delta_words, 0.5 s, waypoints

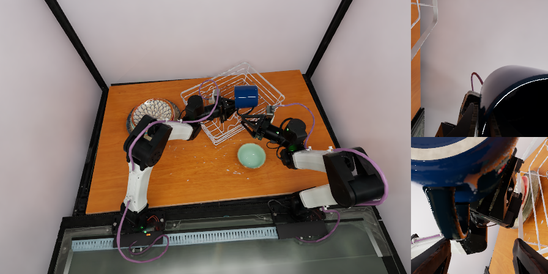R 132 671 475, -87 -4 50, 10 96 25, 53. L 116 669 555, 96 -8 25, -11 -99 10, 7. Camera 883, -2 86 52, 100 3 0

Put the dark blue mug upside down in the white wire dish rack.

R left 12 up 18 away 14 tipaway 4 cw 1 close 1 L down 1 near 1 tipaway 0 close 7
